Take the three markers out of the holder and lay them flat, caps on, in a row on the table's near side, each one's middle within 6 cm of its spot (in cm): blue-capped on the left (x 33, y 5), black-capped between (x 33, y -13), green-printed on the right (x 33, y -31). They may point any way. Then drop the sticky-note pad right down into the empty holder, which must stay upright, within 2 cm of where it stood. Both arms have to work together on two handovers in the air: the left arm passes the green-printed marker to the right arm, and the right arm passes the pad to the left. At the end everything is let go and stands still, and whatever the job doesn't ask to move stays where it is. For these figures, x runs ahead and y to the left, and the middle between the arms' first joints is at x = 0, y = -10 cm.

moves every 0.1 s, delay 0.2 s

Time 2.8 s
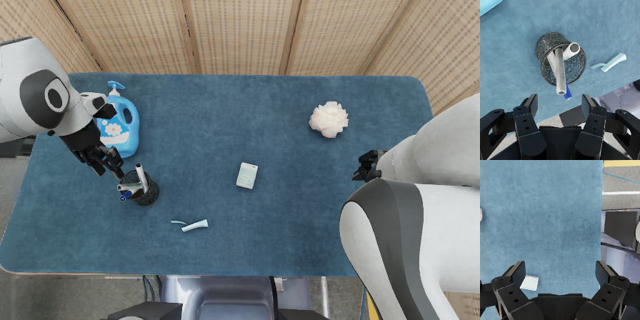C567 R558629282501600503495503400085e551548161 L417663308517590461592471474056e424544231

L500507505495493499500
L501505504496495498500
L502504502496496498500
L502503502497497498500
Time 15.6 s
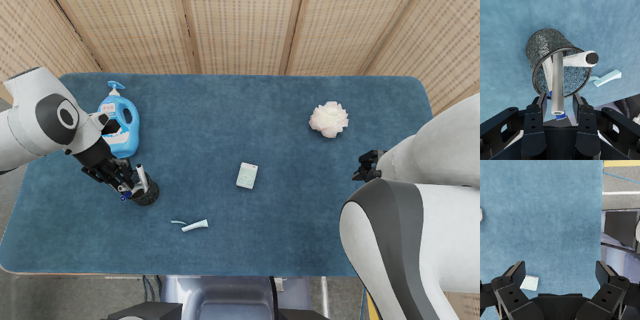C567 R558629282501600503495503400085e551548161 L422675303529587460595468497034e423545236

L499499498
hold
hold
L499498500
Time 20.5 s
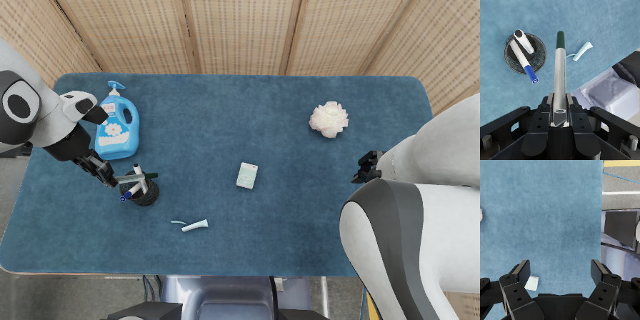C567 R558629282501600503495503400074e551548161 L429646298526592470579462452014e427539208

R489503503500500502500 L546504503517523489490
R475508507500499505500 L545504503516522489490
R461512511499499508500 L544503502516522490490
R464513511499500508500 L535501501512517492490
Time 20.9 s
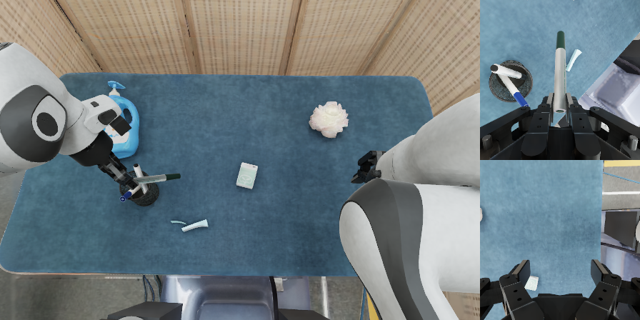C567 R555629283498600503495503400074e552548162 L441649298527594479561466428014e428539203

R460517513498500508500 L531500501511515492490
R458519515498500509500 L530499502510514493490
R453520516498500510500 L531500503511515492490
R464517513498501508500 L527499502508511493490
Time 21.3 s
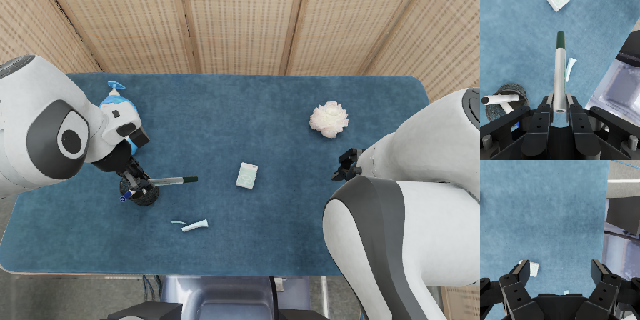C567 R544631286490599503497503400074e554546165 L448650298528595484548472417014e429539200

R463517514498501508500 L528500502508512493490
R460517515498501508500 L528500502509513494490
R454517517498501510500 L531500503511514493490
R463515514498500507500 L527499502508511494490
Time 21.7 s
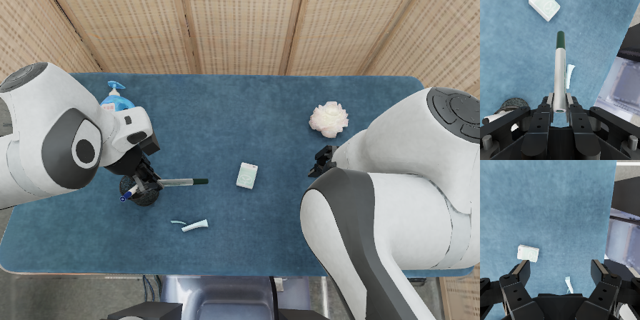C567 R535635288483599503498503400074e555544170 L453650299528595487538476411014e429539198

R461515515498500508500 L528499501508512494490
R459515516498500508500 L528499501509513494490
R453515518498500510500 L531500502510514494490
R463513515498500507500 L527500501508511494490
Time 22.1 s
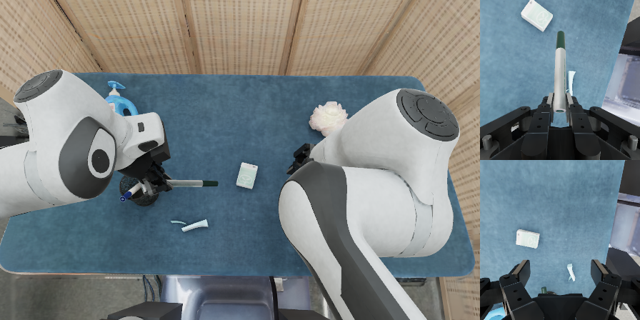C567 R523639291474597502498502400074e556542177 L459651299529595491525484405014e428539197

R462515516498499508500 L527500500508512495490
R460517517498499508500 L528499501509513495490
R456518518499499509500 L529499501510514494490
R454523517499499508500 L531500501510514494490
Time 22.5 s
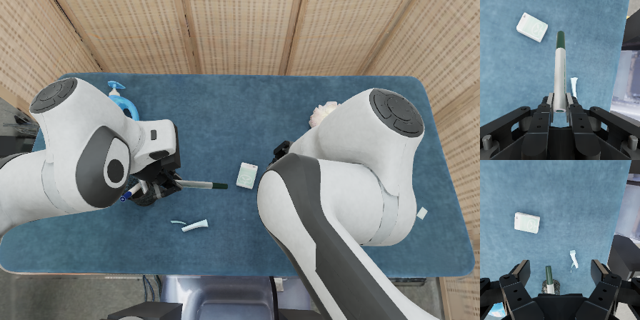C567 R513641294468595502498501400074e556541183 L464652299529596494515490402014e428539197

R453527517499498508500 L530500500509514495490
R464523514499499506500 L524499500507510496490
R470525511499499504500 L518498500504506496490
R475525510 L513497500502504496490
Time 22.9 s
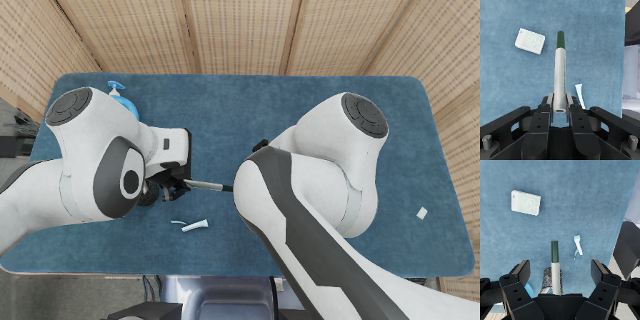C567 R501648297461592501498501400074e554539192 L471653299529596499502498400014e428539197

R479521508 L510497500501502495490
R480521506 L509497500501502495490
R482519506 L509497500501501495490
R483518506 L507497500501501497490
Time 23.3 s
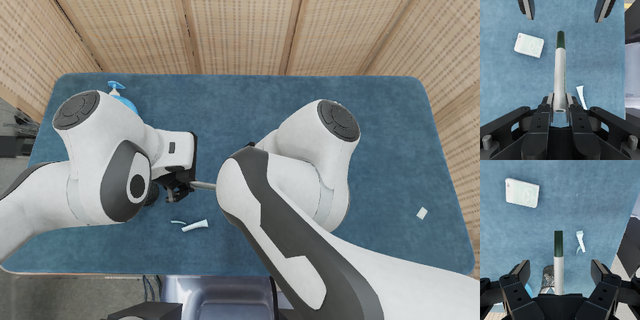C567 R496653298460592501498500400074e552539198 L472653299531595499500499400014e428539197

R485516506 L505498500
R487513506 L503498500
R488512506
R489512506
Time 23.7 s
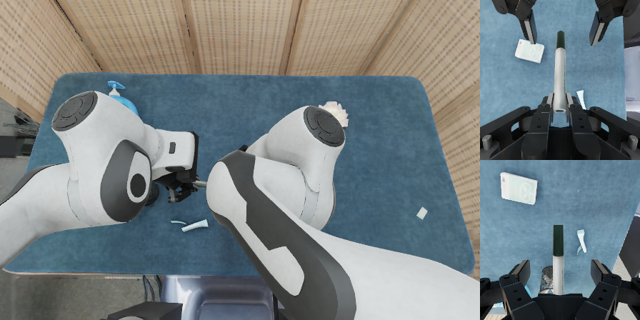C567 R493656298460592501499500400074e550539201 L473653299533595500499500400014e428539196

R488512506
R488513505
R489512505
R490510505
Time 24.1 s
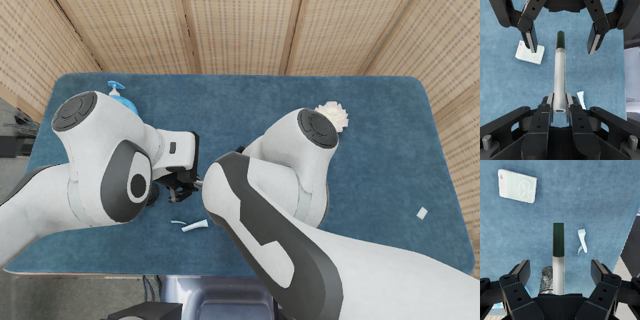C567 R491658298460592501499500400074e549539203 L473652299533594500499500400014e428540196

R492508505
R493506506
R494505506
R494505505
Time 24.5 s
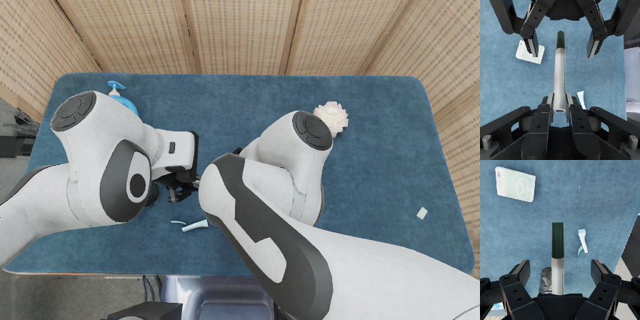C567 R491659298460592500499500400074e549539204 L473652299533594500499500400014e428540196

R495505504
R496504503
R498503502
hold
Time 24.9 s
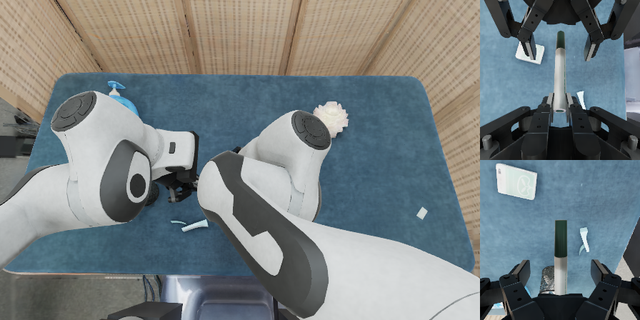C567 R489660299459591501499500400074e548540206 L473652299533594500499500400014e428540196

hold
R501498499
R501498499
R501498499
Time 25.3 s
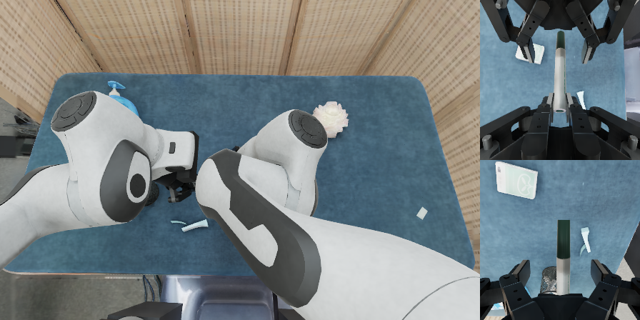C567 R489661299459591501499500400074e548540207 L473652299533594500499500400014e428540196

R501498499
R501498499
R501498499
R501498499
R501498499
R501498499
R501498499
R501498499
R501498499
R501498499
R501498499
R501498498
R501499498
R501500498
R501501498
R501501498
R501501498
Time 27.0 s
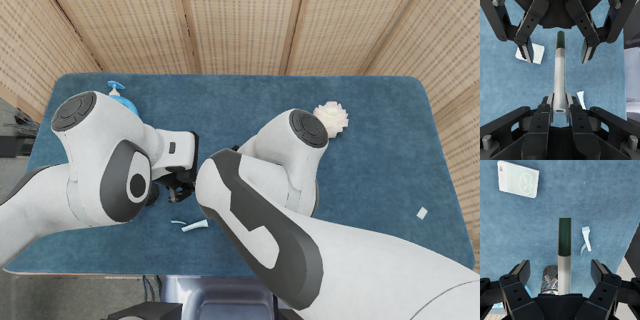C567 R489660299459591501499500400074e548540206 L473652299533594500499500400014e428540196

R501501498
hold
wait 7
R500500500499500500460
R500500500499500500460
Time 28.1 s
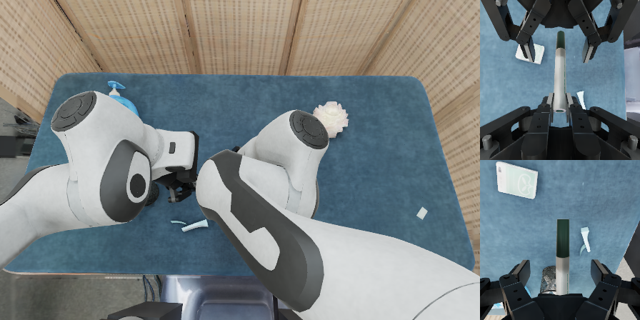C567 R489660299459591501499500400074e548540206 L473652299533594500499500400014e428540196

R500500500499500500460
R500500500499500500460
R500500500499500500460
R500500501500500500469
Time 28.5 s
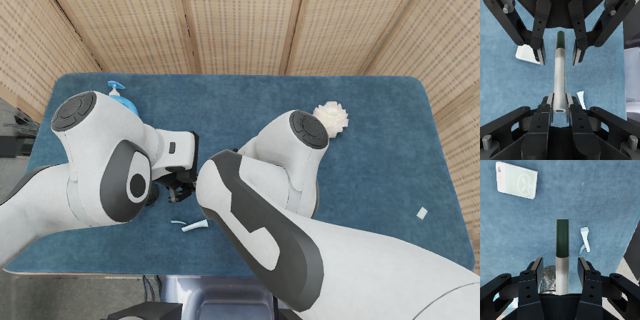C567 R489660299459591500499500400032e548540206 L473652299533594500499500400014e428540196

R500500501500500500482
R500500501500500500486
R500500501500500500486
R500500501500500500486
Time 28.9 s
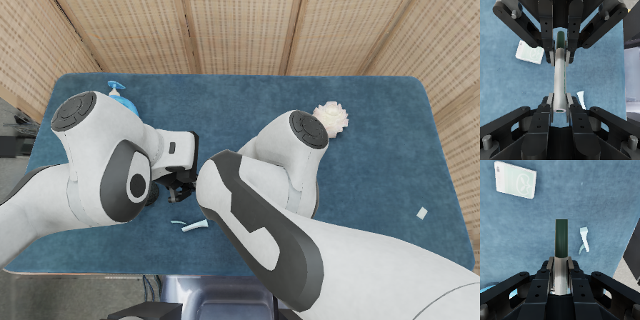C567 R489660299459591500499500400014e548540206 L473652299533594500499500400014e428540196

R500500501
R500500501
R500500501
R500500501
R500500501
R500500501
R500500501
R500500501
R500500501
R500500501
R500500501
R500500501
R500500501
R500500501
R500500502
R500500502
R500500502
R500500501 L500501500500500500540
L500501500500500500540
L500501500500500500540
L500501500500500500531
R500502498 L500501500500500500517
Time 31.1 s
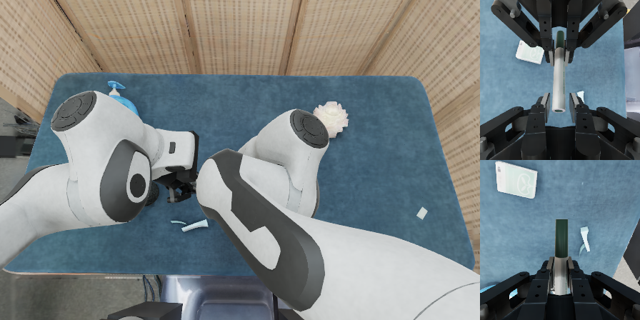C567 R489660300459591501499500400014e548540206 L473652299533594500499500400039e428540196

R499503497
R499502497
R500502498
R500502498
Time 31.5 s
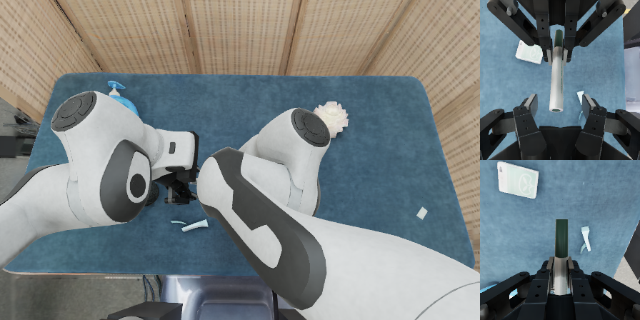C567 R489660300459591500499500400014e548540206 L473653299533594500499500400056e428540196

R500502498
R500502499
R500502499
R500502499
L498495500
L497491500
L492479501
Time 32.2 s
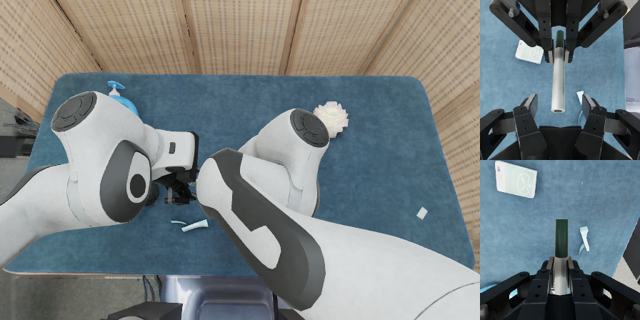C567 R489660299459591500499499400014e548540206 L473653299533594500499500400056e428540196

L488468500
R506504500501499498490 L483462501502504501500
R511507499502497497490 L479460502504506503500
R523514497503493495490 L478472502507511505500
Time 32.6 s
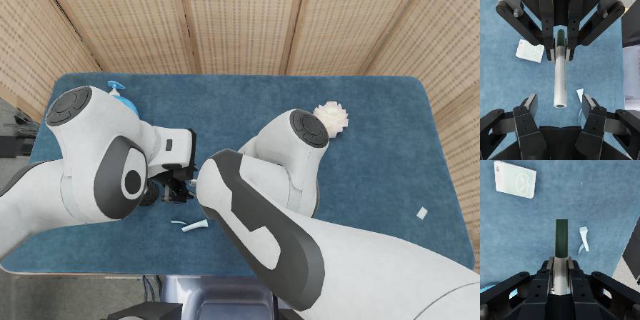C567 R489660299459591500499499400014e548540206 L471649300532595499498500400056e427540195

R534521496505490493490 L478485503508515507500
R532519497505491494490 L484495501507514506500
R537521496505490493490 L485502501506514506500
R539521495505489492490 L485505502506514507500
